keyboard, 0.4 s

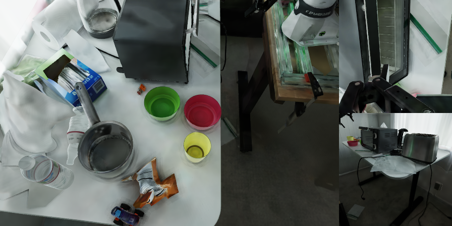R 185 433 581, -51 86 9, 85 51 -9, 88. Camera 663, -1 88 47, 100 2 0

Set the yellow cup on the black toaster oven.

> a4 f14 s39 i11 q17 j1
